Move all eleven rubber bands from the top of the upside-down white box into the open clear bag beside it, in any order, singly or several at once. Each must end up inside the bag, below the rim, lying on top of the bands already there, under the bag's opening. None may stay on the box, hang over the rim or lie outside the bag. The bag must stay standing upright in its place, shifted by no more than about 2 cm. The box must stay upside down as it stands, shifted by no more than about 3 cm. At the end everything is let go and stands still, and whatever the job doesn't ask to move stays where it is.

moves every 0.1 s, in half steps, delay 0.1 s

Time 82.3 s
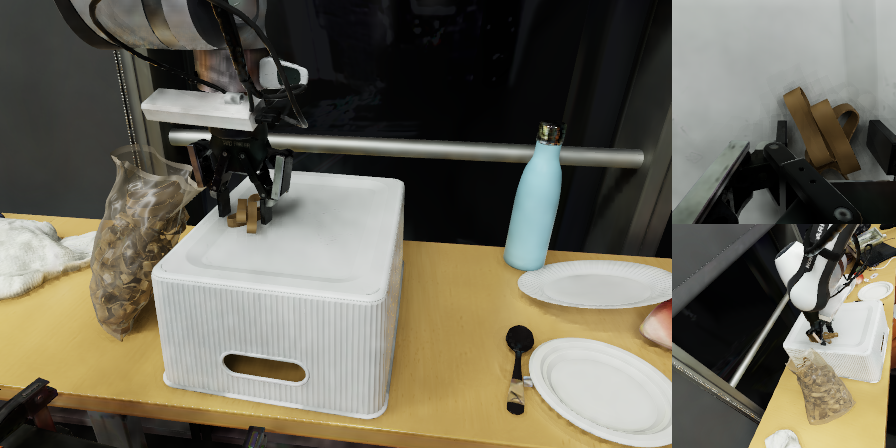C527 R465572395499600499406500534051e438442299

R506516494501498498460
R509518490501500498460
R511520487501500498469
R511520487499500497477
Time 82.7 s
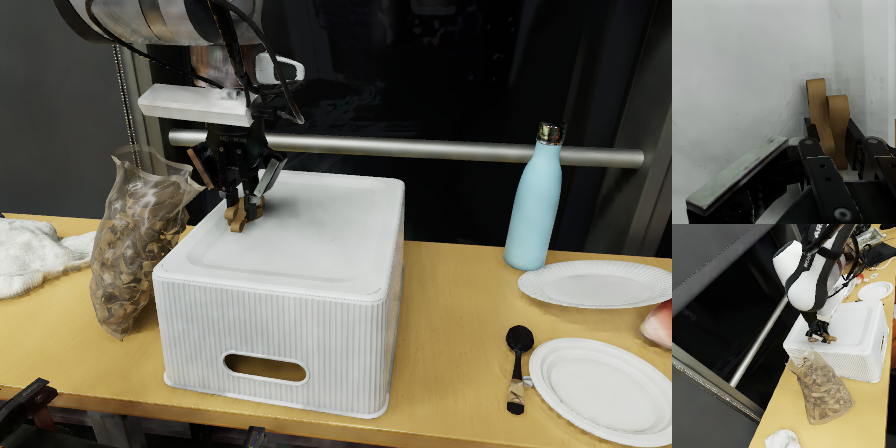C527 R465572395499600500406499534019e438442299

R510520489501498498481
R508520488501498498483
R508520488501498498484
R508518488499498497484
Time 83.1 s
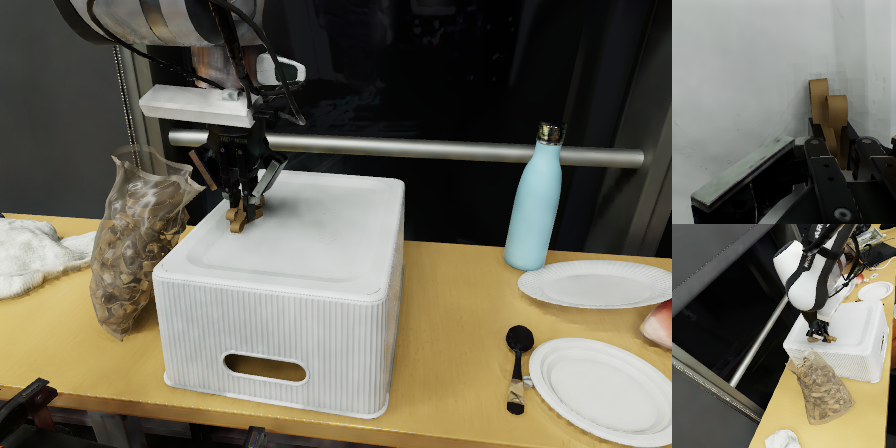C527 R465572395499600500406499534016e438442299

R508518488
R508516488
R508516488
R508516488
R508516488
R508516488
R508516488
R508516488
R508516488
R508516488
R508516488
R508516488
R508516488
R508516490
R508516490
R506516489
R506516489
R506502489
R506488489
R506458489
R506428489
R499392491499506497490
R492362493499514497490
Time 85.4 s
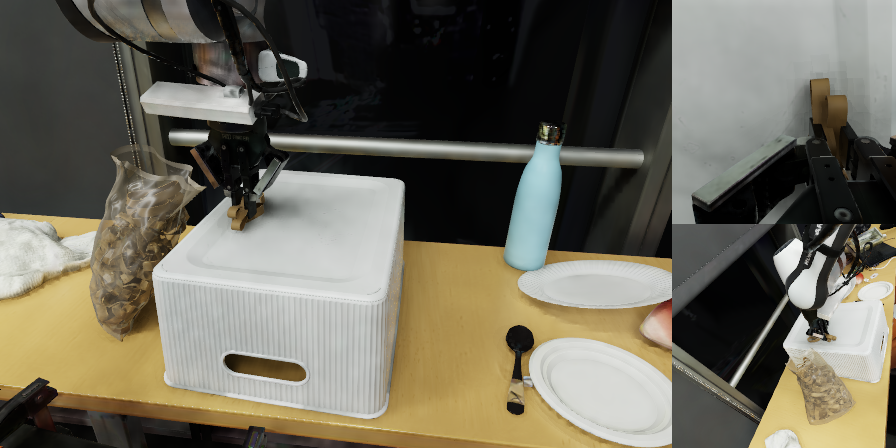C527 R466568395499600500406499534015e437441297

R465368505499520497490
R441388514498524499490
R429420517496520499490
R415452523496520499490
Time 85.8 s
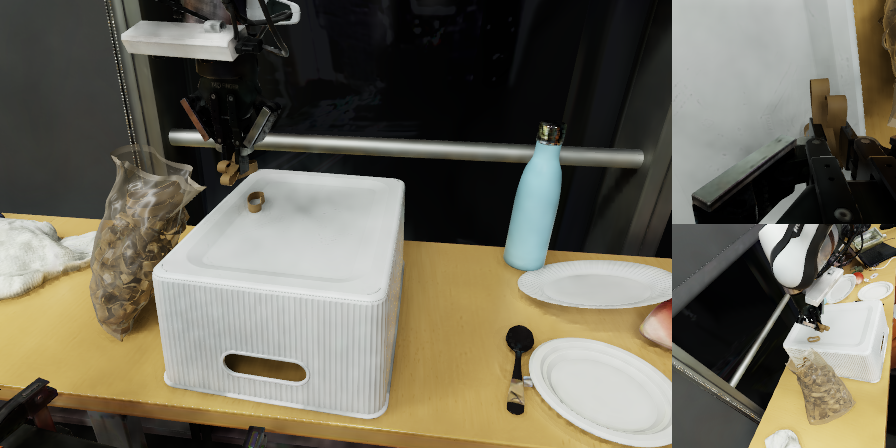C527 R461553397499600501409499542015e435437292

R409472527496522499490
R415480527496520499490
R414482531496520499490
R415484535495522496490
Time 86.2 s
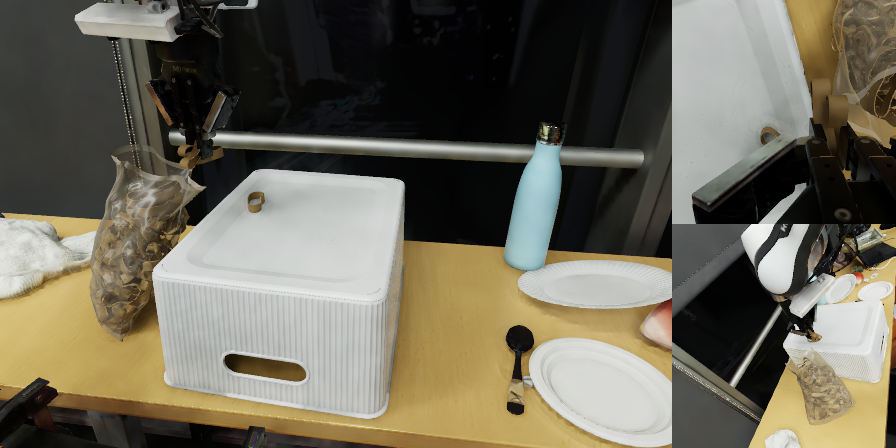C527 R448551401499600501413498549015e431437292

R421486535495520496490
R421492537495520496490
R420500539495522496490
R427502537496520494490
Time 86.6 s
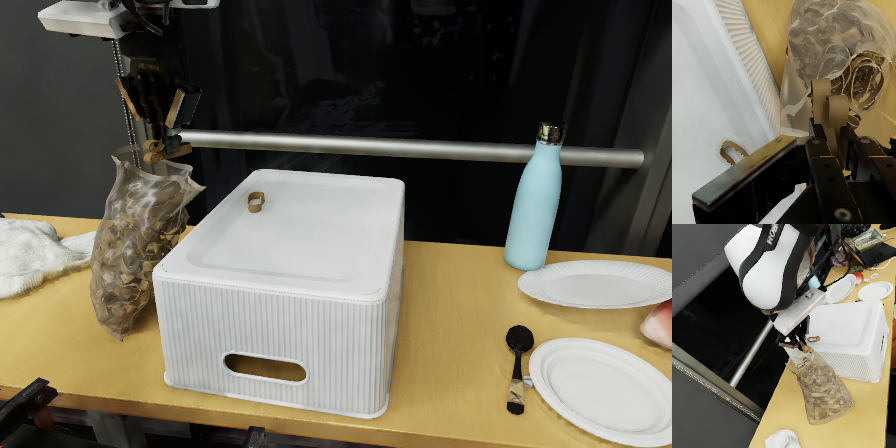C527 R436551406498600501418498557015e428438295

R446522529496516494490
R467536519496510494490
R484542512497506495490
R492534512500504494490
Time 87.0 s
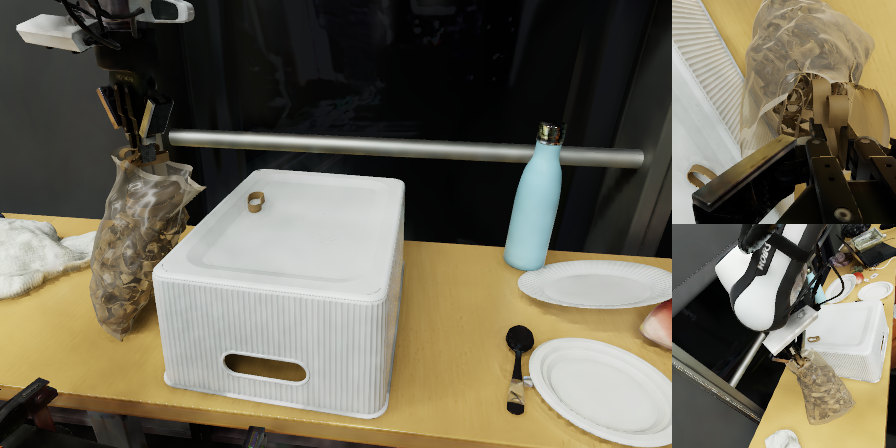C527 R428557408497600499421499561015e426441299

R492526512502504494490
R491518510502504494490
R489512507502502494490
R488508505502502494490
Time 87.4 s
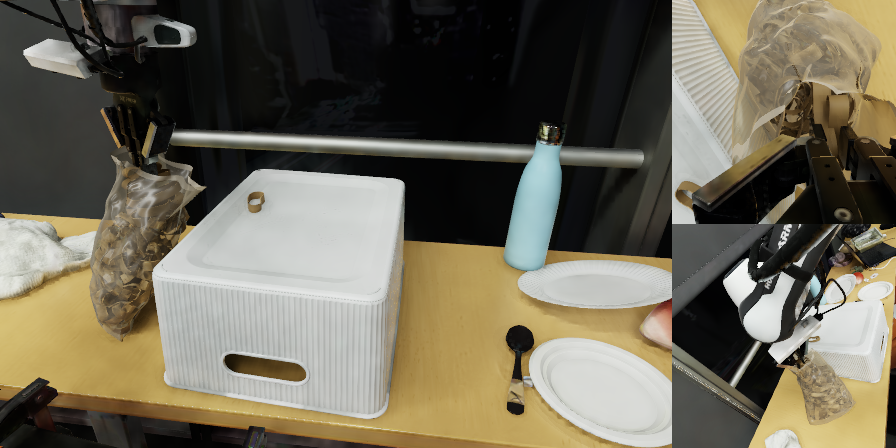C527 R428563408497600499421499561015e426443302

R489508503502502492490
R491502503502502492490
R489502501502502492490
R490504499502502494490
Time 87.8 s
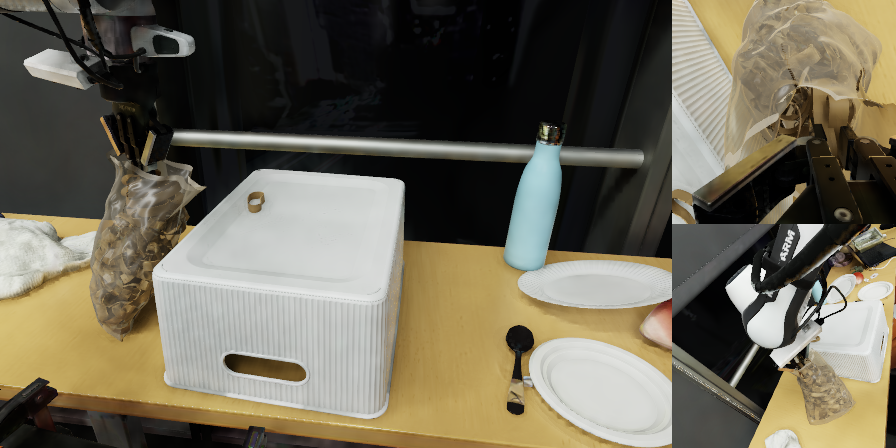C527 R427565409497600499421499561014e426444303

R492504498502502494490
R492500498502502494529
R494494500502502494529
R494490500502502494529
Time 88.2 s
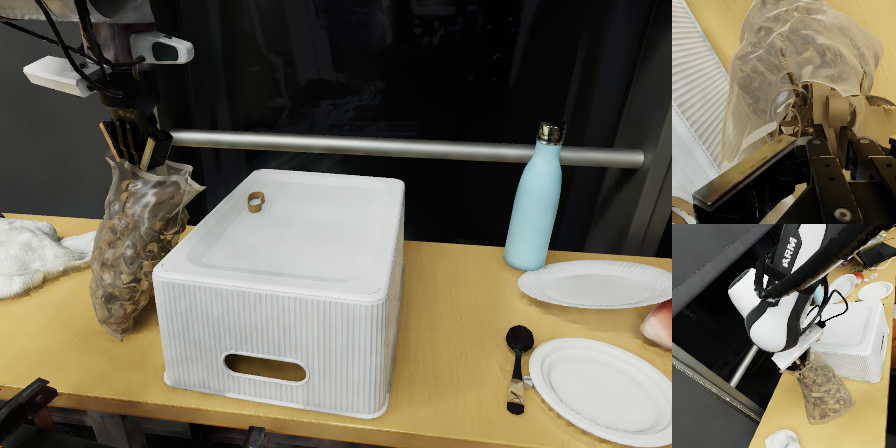C527 R427567408497600499421499561023e426445304

R494488500502502494520
R494488500502502494511
R494490500502502494500
R496490499
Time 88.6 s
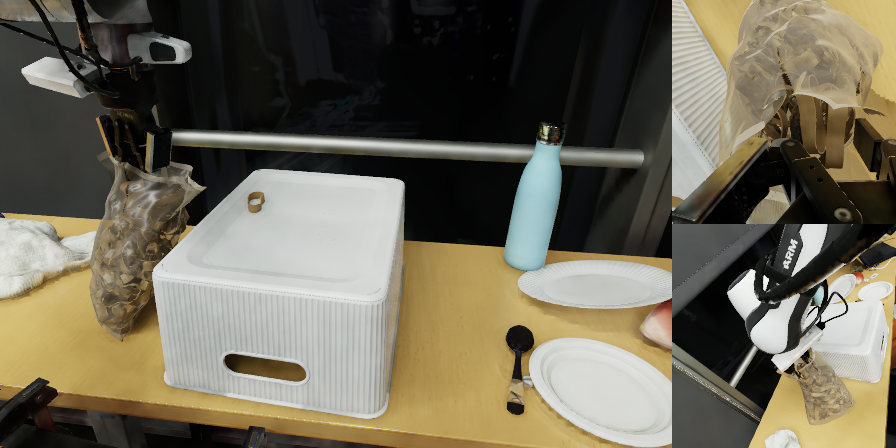C527 R426567409499600499421499562044e426445304

R501490498
R504492495
R506494496
R504498493
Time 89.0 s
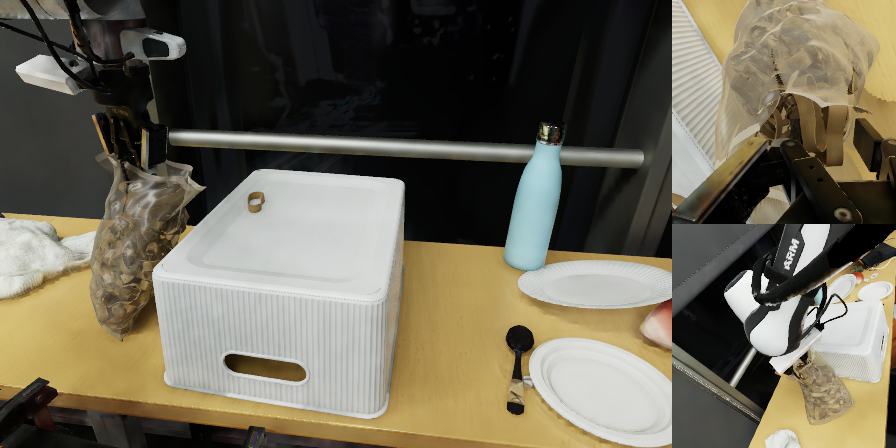C527 R425566409500600500422500562044e425444303

R504500495
R504502495
hold
hold
